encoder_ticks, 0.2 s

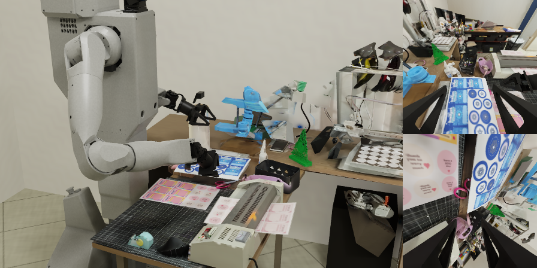R joints -30 -42 75 108 70 14 27, 405 68 108, 25 70 -67, -12 71 69, 47. L joints -52 4 4 -143 6 22 1, 319 240 264, 93 -3 -37, -3 -100 1, 89. Camera 955 -1659 933, -32 88 -34, 94 34 0
1706,1575,2903,3280,2841,2210,2359,47,1452,2096,2097,421,2118,2304,2057,89

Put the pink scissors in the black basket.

1777,1567,2855,3291,2698,2129,2360,48,1452,2096,2097,421,2118,2304,2057,89
